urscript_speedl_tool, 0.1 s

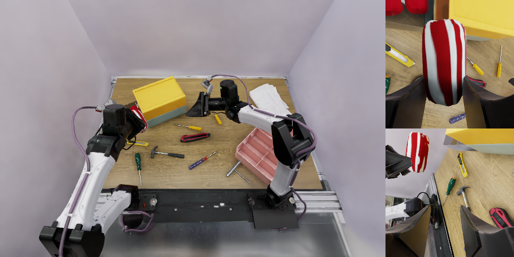R -13 662 461, -97 21 12, 24 83 49, 42. L -230 650 392, -4 62 79, 76 -50 42, 45. Camera 854, 0 87 50, 100 0 0

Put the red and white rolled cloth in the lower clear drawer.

speedl(in_tool([0.072, -0.005, 0.063, -0.22, 0.16, -0.35]), a=5) # right
rq_move(129) # right
speedl(in_tool([0.089, -0.070, 0.046, 0.31, 0.05, 0.21]), a=5) # left
rq_move(255) # left
